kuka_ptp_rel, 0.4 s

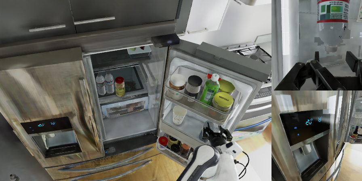R joints -29 -39 -34 -128 57 142 -85, 270 -469 313, 94 -30 -19, 30 95 -2, 56. Camera -257 52 1235, 67 -13 -73, -20 -98 0

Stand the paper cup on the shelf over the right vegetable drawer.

PTP_REL {A1 -8.58, A2 -1.93, A3 11.52, A4 -3.08, A5 -8.80, A6 -0.66, A7 13.47}
GRIP(55.6)
